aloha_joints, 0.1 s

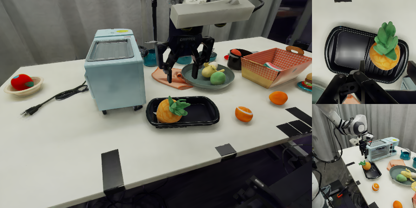R joints 16 -2 5 -136 0 134 31, 456 177 186, -1 0 -100, 17 99 0, 68. Camera 147 387 388, 73 -30 -62, -41 -91 -3
[0.282, -0.043, 0.087, -2.382, 0.000, 2.345, 0.546, 0.77]

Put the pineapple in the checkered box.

[0.292, -0.022, 0.098, -2.376, 0.003, 2.371, 0.582, 0.77]
